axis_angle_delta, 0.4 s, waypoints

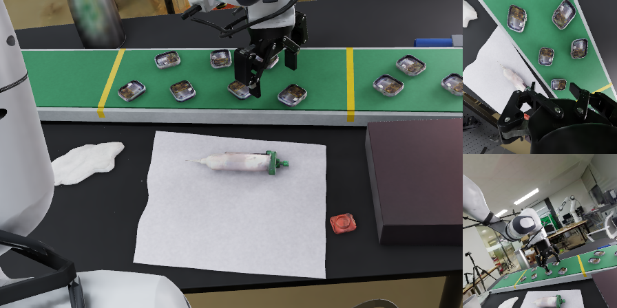R 579 -139 97, -2 1 -100, 78 -63 -3, 86. Camera -123 -204 748, 63 14 -76, 9 -99 -11

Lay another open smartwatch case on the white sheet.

position: 1.1 -2.7 -1.6; rotation: -0.59 -0.81 0.05 1.5; gripper: 8.7
